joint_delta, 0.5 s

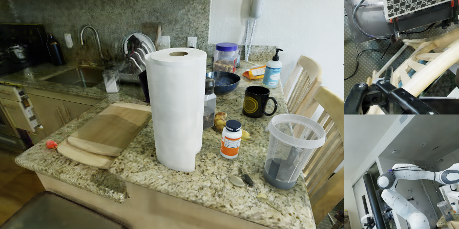R joints -11 -30 -19 -150 -4 106 -9, 270 -142 89, -20 20 -96, 30 94 13, 88. Camera 238 571 395, 69 -50 -52, -60 -80 -3

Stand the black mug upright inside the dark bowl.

R537468524547519484456455
